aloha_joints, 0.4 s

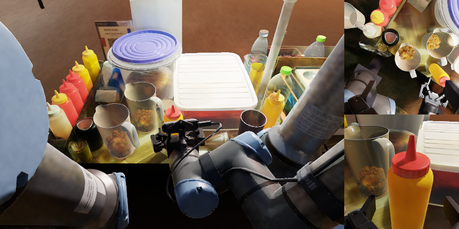R joints 21 -77 -157 -61 24 116, 287 2 125, 92 16 -37, 17 -99 0, 88. L joints -78 -71 -82 -117 90 -24, 333 232 482, 0 0 -100, 57 -82 0, 87. Camera -170 -18 628, 72 4 -69, 2 -100 -3
[-1.365, -1.244, -1.433, -2.036, 1.574, -0.423, 1.00, 0.361, -1.340, -2.734, -1.071, 0.420, 2.025, 1.00]

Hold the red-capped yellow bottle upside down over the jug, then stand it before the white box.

[-1.365, -1.244, -1.433, -2.036, 1.574, -0.423, 1.00, 0.440, -1.218, -2.683, -1.389, 0.460, 2.188, 1.00]
